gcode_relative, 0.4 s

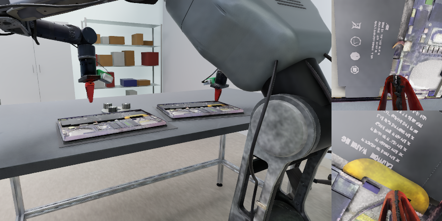R 323 -318 56, 18 6 -98, 34 -94 1, 0. L 332 303 107, -20 3 -98, -97 -17 20, 0. Camera -509 451 254, 85 -48 -23, -49 -87 0

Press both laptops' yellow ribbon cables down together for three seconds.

T2 G91 G1 X-0.1 Y-38.6 Z-22.8 A2.4 B-7.0 C12.3 S0.0
